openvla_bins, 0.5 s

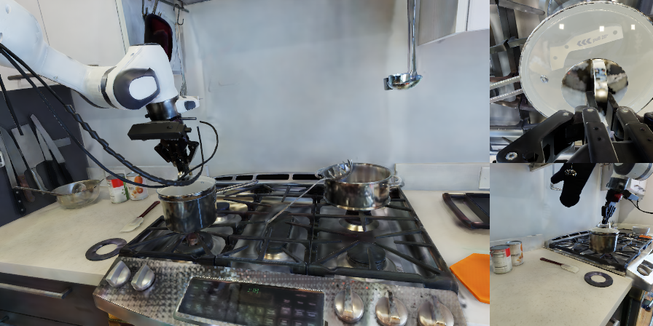R -178 19 841, 16 86 49, -95 1 30, 14. Camera 438, -10 -96 -26

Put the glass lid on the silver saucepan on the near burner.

128 128 128 128 128 128 0
